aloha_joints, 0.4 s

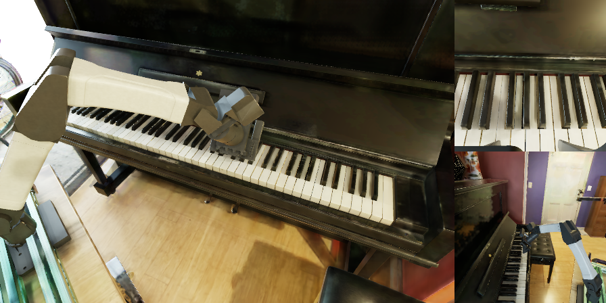R joints -26 133 106 -32 -29 -43, 509 -190 48, 62 23 -75, 40 -92 5, 74. Camera 169 -547 556, 45 54 -71, 73 -68 -5
[-0.459, 2.316, 1.852, -0.564, -0.500, -0.748, 0.99]

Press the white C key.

[-0.464, 2.346, 1.865, -0.559, -0.517, -0.755, 0.99]
